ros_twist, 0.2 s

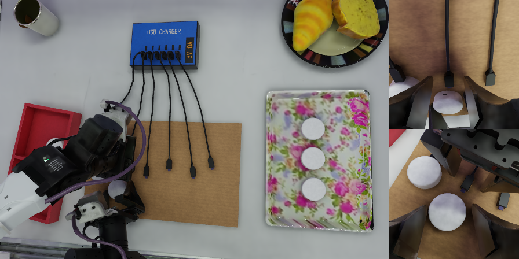R 227 114 23, 86 33 -39, 36 -93 1, 65. L 287 103 23, 19 -2 -98, -16 -99 -1, 43. Camera 300 -206 705, 11 19 -98, 2 -98 -19

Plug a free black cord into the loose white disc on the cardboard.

right_twist: {linear: {x: -0.001, y: 0.003, z: 0.000}, angular: {x: 0.02, y: -0.02, z: -0.03}}
right_gripper: {position: 0.036}
left_twist: {linear: {x: -0.001, y: 0.000, z: -0.002}, angular: {x: 0.00, y: 0.00, z: 0.00}}
left_gripper: {position: 0.000}
